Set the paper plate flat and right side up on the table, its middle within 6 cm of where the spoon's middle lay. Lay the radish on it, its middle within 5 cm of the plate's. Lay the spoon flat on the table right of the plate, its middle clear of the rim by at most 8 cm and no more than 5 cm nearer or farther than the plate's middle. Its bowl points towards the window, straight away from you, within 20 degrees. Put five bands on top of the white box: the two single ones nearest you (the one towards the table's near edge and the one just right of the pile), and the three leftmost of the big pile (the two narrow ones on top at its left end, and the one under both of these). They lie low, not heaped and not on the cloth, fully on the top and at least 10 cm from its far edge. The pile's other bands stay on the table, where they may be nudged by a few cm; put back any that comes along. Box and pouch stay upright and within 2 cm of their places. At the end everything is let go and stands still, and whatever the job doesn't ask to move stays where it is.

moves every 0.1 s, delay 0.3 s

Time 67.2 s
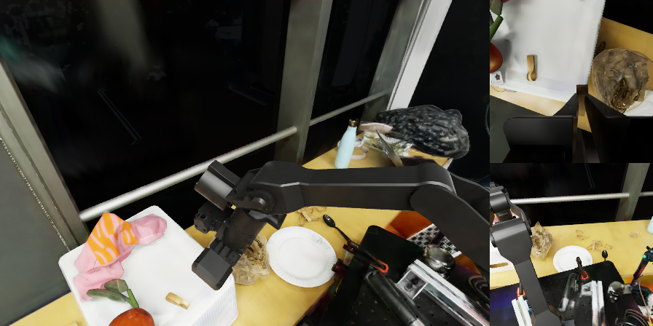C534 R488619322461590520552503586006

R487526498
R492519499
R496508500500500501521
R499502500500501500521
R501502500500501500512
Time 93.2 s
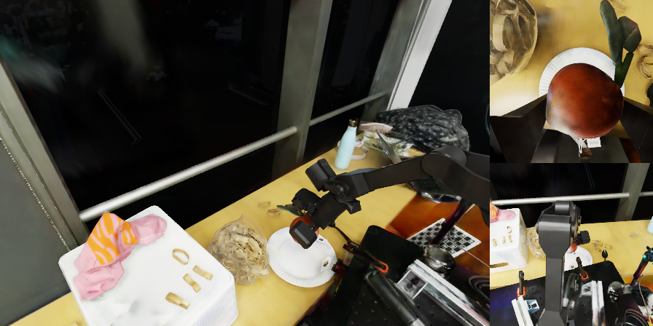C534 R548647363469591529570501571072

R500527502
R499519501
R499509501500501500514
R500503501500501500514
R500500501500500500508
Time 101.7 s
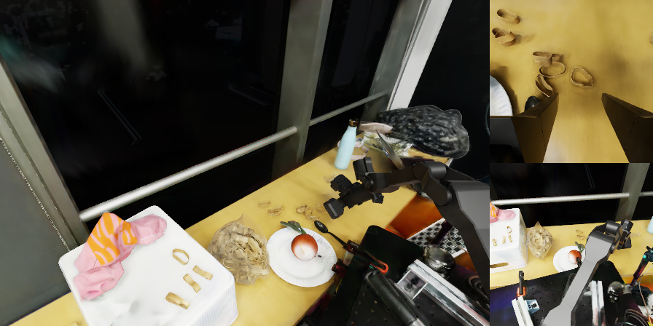C534 R584664409462578551580500560054

hold
hold
hold
hold
hold
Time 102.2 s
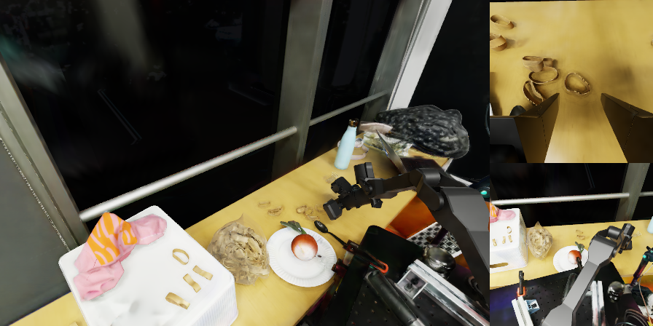C534 R585669414457572555580502560051

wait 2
R494507504
R491515509
R490516510
R493515509
R493511509
R494511508
R496507504500500500460
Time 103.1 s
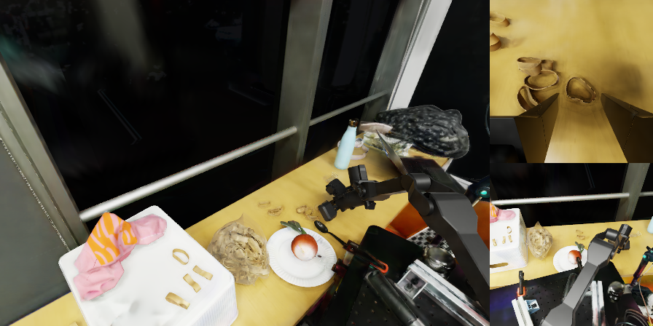C534 R581673417457572555580502560051

R499502502500500500460
R501501500500501500463
R501500500500501500484
R499501500500500500490
R500500501500500500490
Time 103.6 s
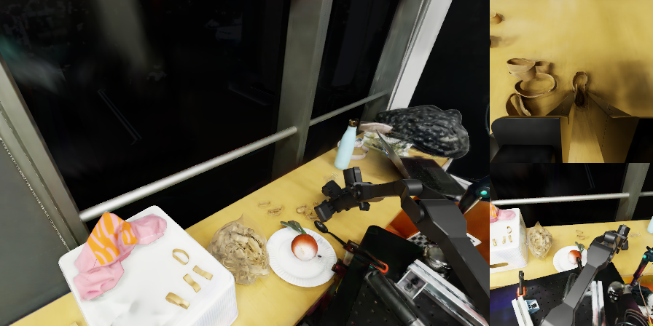C534 R580677419457572555580501560016

R500500500500500500490
R501492498
R502484496
R505482493
R507482491
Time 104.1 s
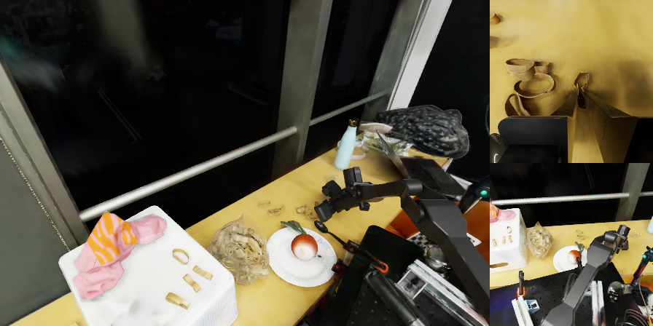C534 R580677419458572555580502560010

R504490493
R501497498
hold
hold
hold
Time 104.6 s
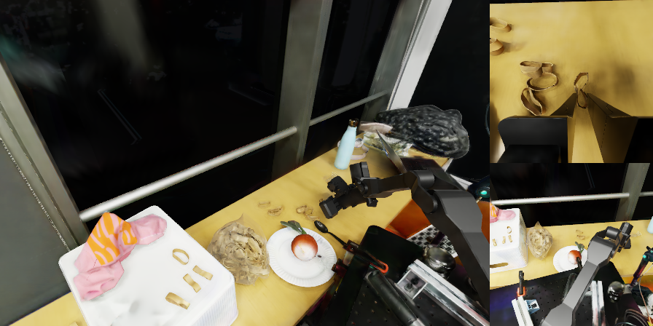C534 R582670416458572555581502559010

hold
R499488497
R497476495
R487462484500498501491
R480454474500496502490
R473455463499495502491
R468456459500495502491
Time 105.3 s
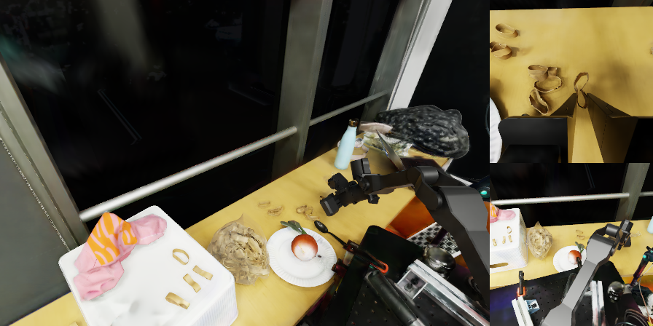C534 R581663415458572555580502560010

R465461455500495502491
R464464455500495502491
R462466454499495502491
R461468453499495502491
R460469452500495502491
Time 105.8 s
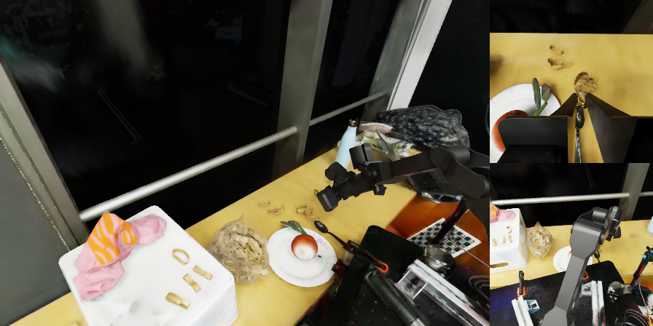C534 R568643399451571551575504566010

R459471452500495502491
R457473453500495502491
R456474455500495502491
R453477455500495502491
R451480456500495501491
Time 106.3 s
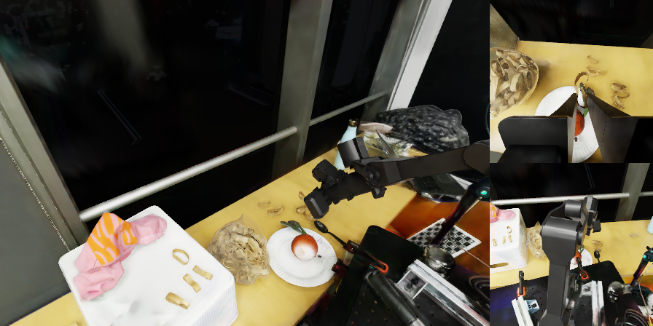C534 R546625374444569546568507573010

R448484457500495500491
R447486459500496500491
R444490462500496500491
R442493464500496500491
R441498466500497499491
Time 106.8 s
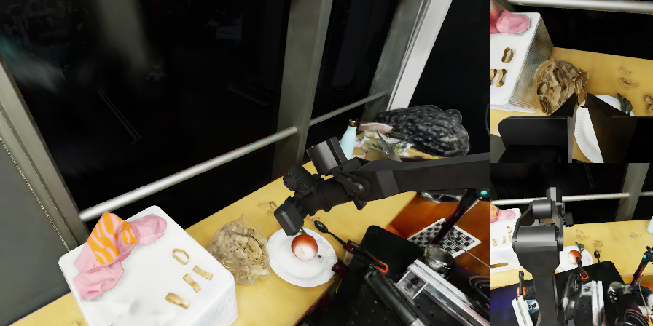C534 R522615352439568541561507579010

R440501467500497498491
R439505469500497498491
R439507471501497499491
R440513473501498498491
R440517474501498498491
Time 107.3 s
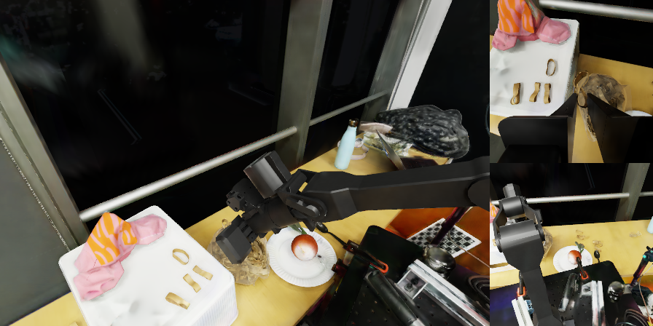C534 R492613334438569537556506583010

R443525477500498498491
R446531479500498498491
R460533486
R472533492
R485526497
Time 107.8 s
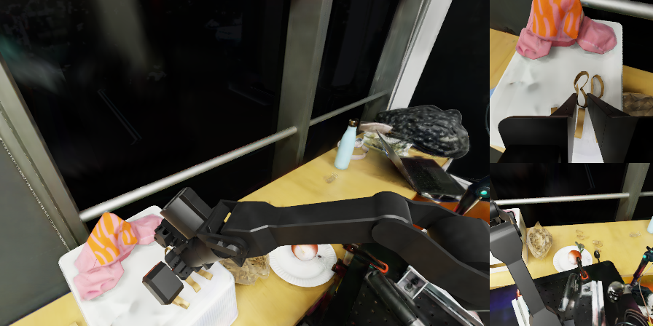C534 R463623321439571535552503585010

R491519499
R497509500500500500540
R499502500500500500540
R499499499500500500536
R499499499500500500515
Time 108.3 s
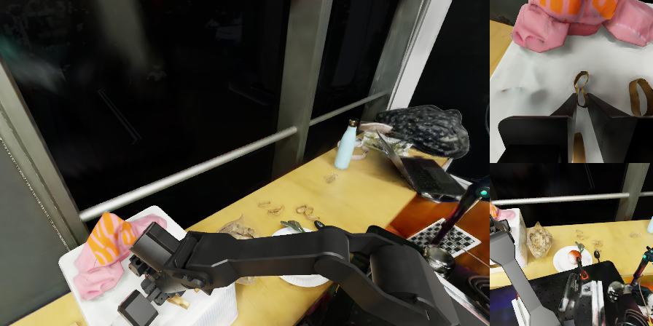C534 R453637318439572534551502586013

hold
hold
hold
hold
hold
